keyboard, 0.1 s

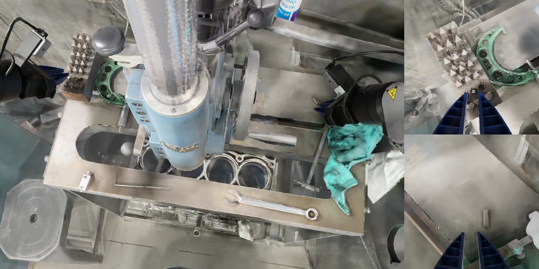R 314 842 348, -31 88 35, 79 4 61, 16. L -349 768 409, 38 78 50, 80 0 -60, 13. Camera 878, 0 95 31, 100 0 0

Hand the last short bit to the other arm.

R> d3 w2 L> x1
